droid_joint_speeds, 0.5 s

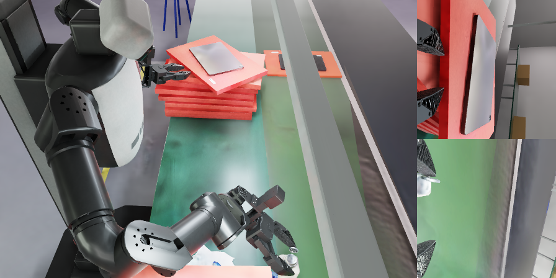R joints -61 -54 91 -106 -91 6 -70, 555 -292 136, 74 -34 -58, -21 -94 28, 91. L joints 90 39 15 -128 38 -47 48, 167 527 226, 77 60 -22, 62 -79 0, 48. Camera 341 -747 1013, -4 73 -68, 100 6 0

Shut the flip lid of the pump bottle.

[0.01, -0.07, 0.00, -0.01, 0.02, -0.01, 0.06, 0.01, 0.04, -0.01, 0.02, -0.04, -0.01, 0.00, 0.00, 0.48]
